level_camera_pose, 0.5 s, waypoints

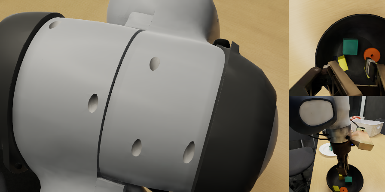R 91 768 596, 10 99 13, 60 4 -80, 51. Camera 856, 0 77 64, 100 0 0
R523692399510599513560504420051

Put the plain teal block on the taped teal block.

R525693401512598513560503420051
